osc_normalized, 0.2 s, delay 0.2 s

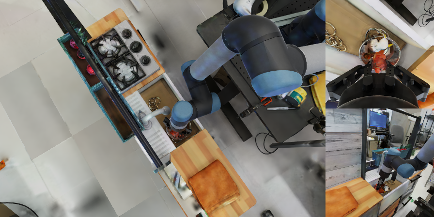R 642 48 77, 13 15 -98, -53 85 6, 38. Camera 750 94 1411, -8 -13 -99, -85 52 0

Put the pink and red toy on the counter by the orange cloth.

[-0.001, 0.000, 0.005, 0.002, 0.002, -0.003, 0.99]
